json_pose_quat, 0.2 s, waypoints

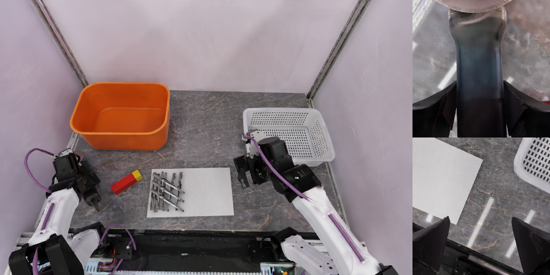R 218 -194 193, 58 30 -76, 45 -89 -1, 83. L 213 413 59, 49 38 -78, 62 -79 1, 56. Camera -119 -44 913, 55 0 -84, 2 -100 1
{"right": {"position": [0.218, -0.194, 0.193], "rotation": [0.084, -0.913, -0.216, -0.335], "gripper": 0.083}, "left": {"position": [0.213, 0.413, 0.059], "rotation": [0.104, -0.892, -0.311, -0.311], "gripper": 0.056}}

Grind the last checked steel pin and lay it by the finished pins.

{"right": {"position": [0.218, -0.195, 0.193], "gripper": 0.084}, "left": {"position": [0.199, 0.404, 0.029], "rotation": [0.092, -0.905, -0.309, -0.277], "gripper": 0.017}}
